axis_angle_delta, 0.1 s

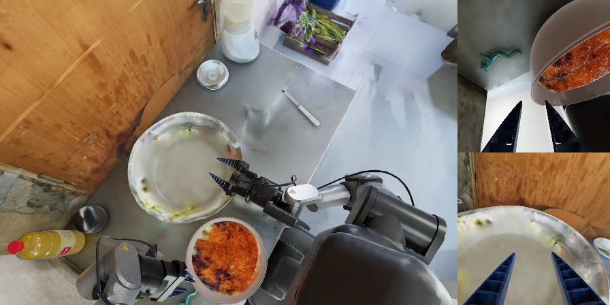R 425 -159 165, 97 3 -23, 9 -97 24, 52. L 297 192 164, -55 -3 -83, -21 -96 17, 33. Camera 281 -10 965, 16 -26 -95, -85 -53 0

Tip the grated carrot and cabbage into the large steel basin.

right position: 1.5 5.2 -0.6; rotation: 0.33 0.89 0.30 16.0; gripper: 4.3
left position: 0.0 0.0 0.0; rotation: 0.70 -0.72 0.02 0.1; gripper: 3.2
